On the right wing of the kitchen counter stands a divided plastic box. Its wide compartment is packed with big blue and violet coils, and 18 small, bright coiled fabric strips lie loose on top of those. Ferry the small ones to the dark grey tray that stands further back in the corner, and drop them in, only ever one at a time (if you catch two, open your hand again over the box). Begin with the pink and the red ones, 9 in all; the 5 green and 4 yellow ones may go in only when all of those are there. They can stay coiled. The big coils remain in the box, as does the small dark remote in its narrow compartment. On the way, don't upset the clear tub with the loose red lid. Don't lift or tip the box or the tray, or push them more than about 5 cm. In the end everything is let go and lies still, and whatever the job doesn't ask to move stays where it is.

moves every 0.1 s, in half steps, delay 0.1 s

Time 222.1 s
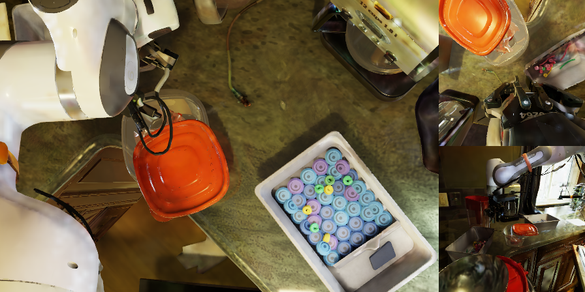C581 R439717301502600499411502546028e439617185

R570496394501494504500
R568496395501492504500
R566496396502492506500
R565496398502492506500
R565496398502494506500
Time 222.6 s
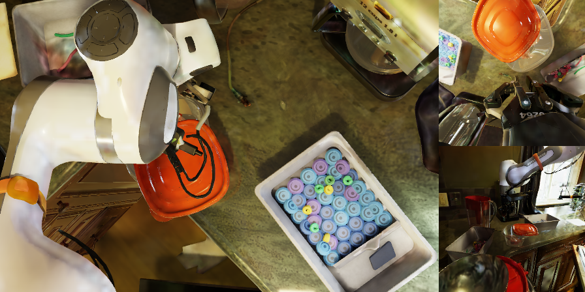C581 R453716288502600499411503545028e442611175

R563498399502494506500
R562498401502494506500
R560498402504494505500
R560498402504494505500
R560498402504492505500
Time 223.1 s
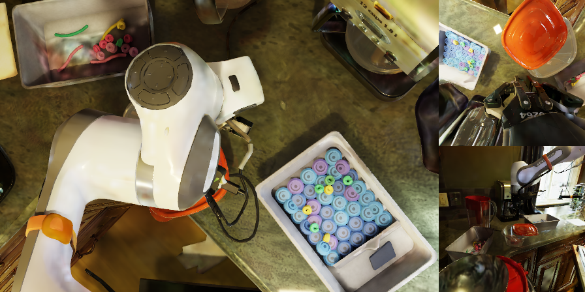C581 R467716274502600498410503544028e444607165

R563498403504492505500
R563498403503492503500
R561498404503494503500
R561500406503494503500
R561500406503492503500
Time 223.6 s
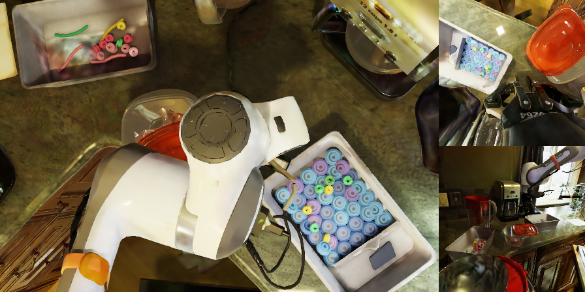C581 R481716261501600498410502544028e446605156

R561502406503492503500
R560510408505492503500
R553516413505492503500
R545518420505492503500
R532518430503492501500
